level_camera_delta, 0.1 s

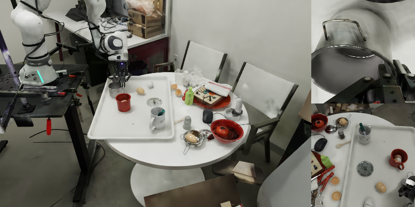R -216 763 1243, 2 88 -48, 98 7 18, 7. Camera 828, 0 59 81, 100 0 0

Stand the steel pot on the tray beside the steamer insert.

R500500500500500500497
